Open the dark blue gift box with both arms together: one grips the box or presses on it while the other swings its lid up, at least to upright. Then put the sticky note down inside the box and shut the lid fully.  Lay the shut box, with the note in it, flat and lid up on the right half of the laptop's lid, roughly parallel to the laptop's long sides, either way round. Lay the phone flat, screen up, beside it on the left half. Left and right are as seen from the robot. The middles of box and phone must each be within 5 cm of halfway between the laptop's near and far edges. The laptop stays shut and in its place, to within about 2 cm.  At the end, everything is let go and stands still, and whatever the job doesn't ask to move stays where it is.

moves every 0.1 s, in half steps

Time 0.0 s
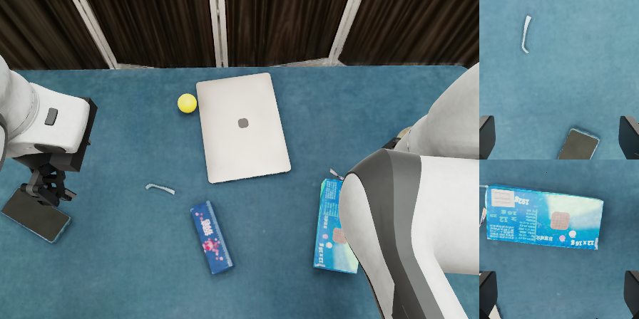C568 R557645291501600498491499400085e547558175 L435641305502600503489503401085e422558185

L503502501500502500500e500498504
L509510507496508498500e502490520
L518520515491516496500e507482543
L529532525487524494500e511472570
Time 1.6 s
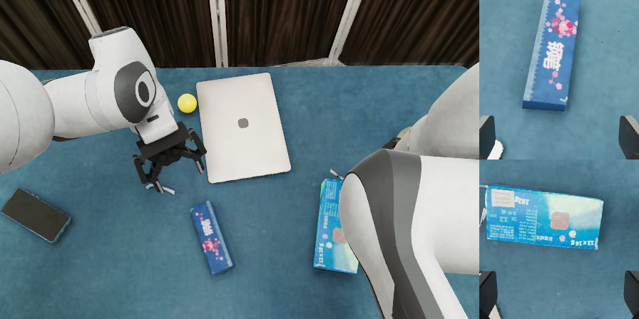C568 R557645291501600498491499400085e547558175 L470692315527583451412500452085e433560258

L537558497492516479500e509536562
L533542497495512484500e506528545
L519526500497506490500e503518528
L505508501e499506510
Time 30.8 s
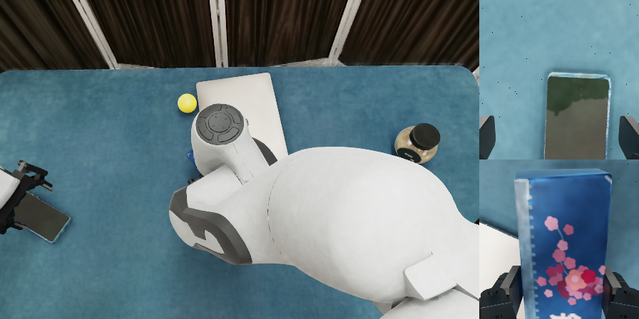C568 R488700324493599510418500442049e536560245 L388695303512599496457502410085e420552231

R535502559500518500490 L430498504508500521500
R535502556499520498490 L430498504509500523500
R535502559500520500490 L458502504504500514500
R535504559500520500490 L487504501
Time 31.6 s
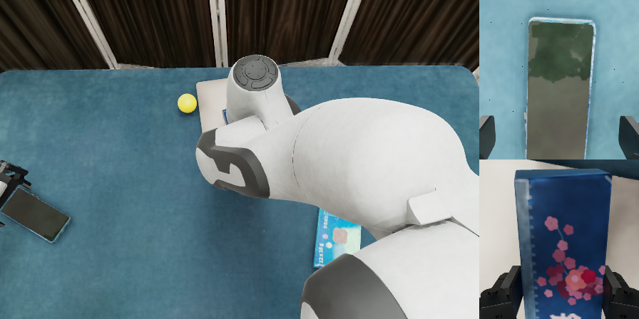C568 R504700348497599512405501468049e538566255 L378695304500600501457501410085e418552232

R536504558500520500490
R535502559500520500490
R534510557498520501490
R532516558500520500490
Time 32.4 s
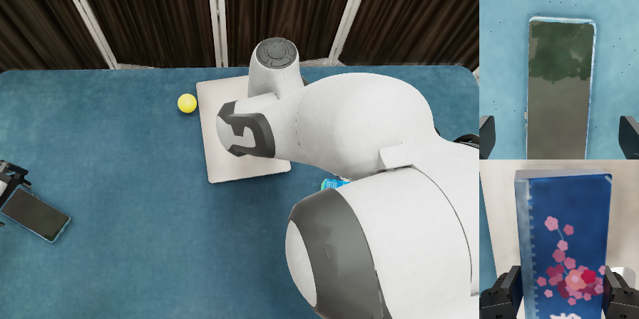C568 R515710364499599513401501488049e538577268 L377695304500600500457501410085e418552232

R498506501
R497510499
R499512498500500500521
R498510501501500502521
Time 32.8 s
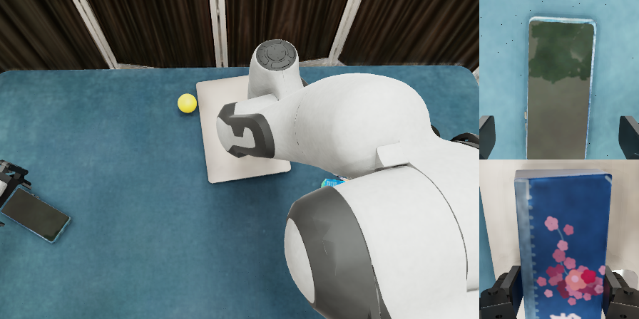C568 R515712364499599513401501488052e538577268 L377695304500600500457501410085e418552232

R498504501500500500521
R497502499500500500514
R497476495500500500505
R499452491
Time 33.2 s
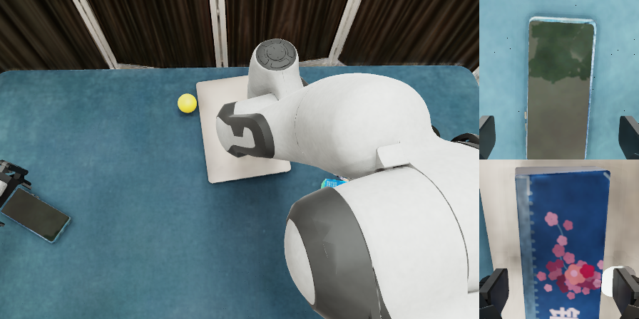C568 R515709364499599514401501488070e538576267 L377695304500600500457501410085e418552232

R501454490
R501466490
R499480494
R499474494
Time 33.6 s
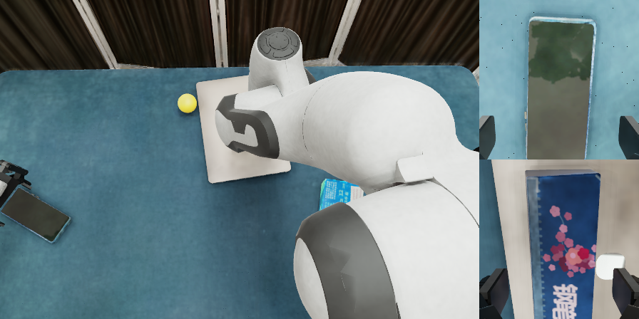C568 R515703363499599514401501488070e539572263 L377695304500600500457501410085e418552232

R498470492
R498480492
R499490494
R500490496
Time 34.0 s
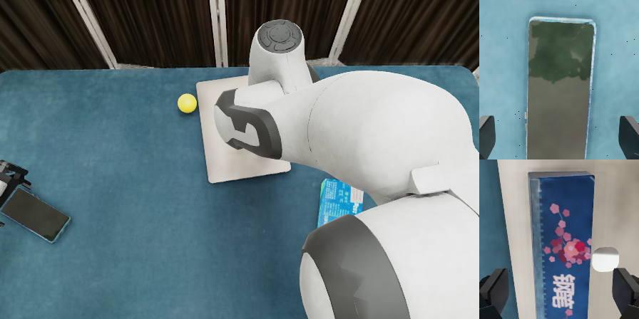C568 R515698363499599514401501488070e539570260 L377695304500600500457501410085e418552232

R500486496
R500486496
R500490496
R500496496
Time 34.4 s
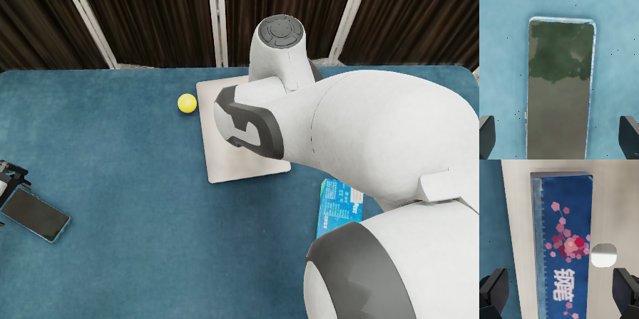C568 R515695362499599514401501488070e539568259 L377695304500600500457501410085e418552232

hold
hold
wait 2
R519496484498500501515 L497528499
R538492470496500500515 L494556501501504502500
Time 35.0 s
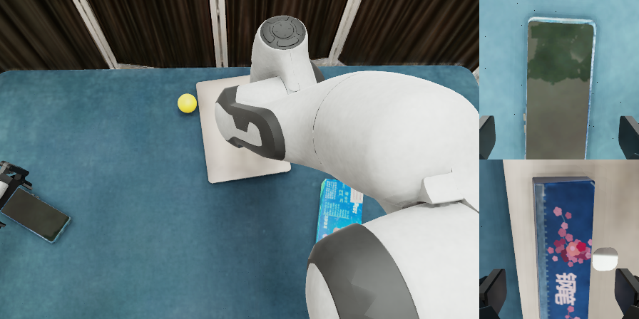C568 R517694360499599513401501488078e540567258 L377698304501600500456500410085e417553235

R554488461496500500512 L492578502
R550490463 L493574504501504502500
R544492465497500499500 L497564506
R544494465 L497564506
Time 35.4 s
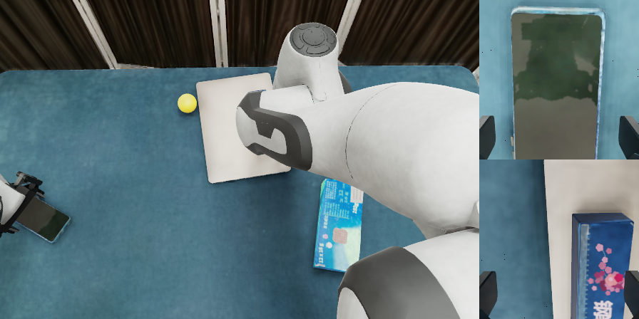C568 R528692353499599510401501488085e544563252 L376713304500600500454500411085e412557250

R547490465497500499500 L498550504
R549490464 L497534502
R549490464496500500500 L498508504502502499460
R549490464 L500502500500502500460
